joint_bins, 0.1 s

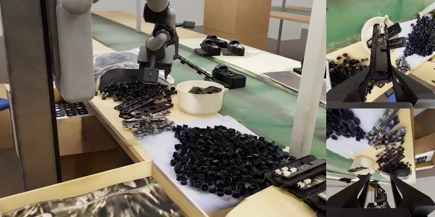R joints -84 71 -118 -133 -120 -17 -7, 224 -92 185, 28 45 -85, -82 57 3, 50. L joints -80 50 -96 -102 108 30 8, 387 101 192, 20 -40 -89, -42 -86 29, 49. Camera -252 -1097 493, 42 84 -35, 90 -44 2

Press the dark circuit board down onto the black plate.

128 128 128 128 128 128 128 145 129 128 128 128 127 128 128 87
